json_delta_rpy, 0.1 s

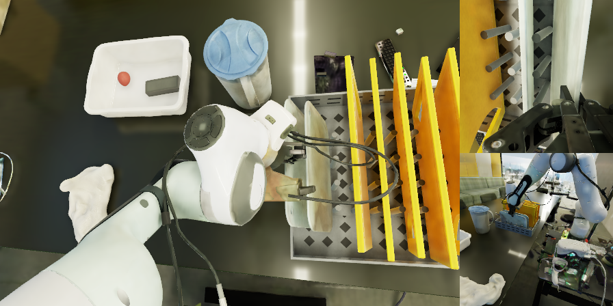R 622 -158 204, 10 -29 -95, -2 95 -30, 6. Camera 453 -195 906, 25 24 -94, 6 -97 -24

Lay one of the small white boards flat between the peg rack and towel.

{"arm": {"position": {"x": -0.3, "y": 3.6, "z": 15.6}, "grip": 0.00}}
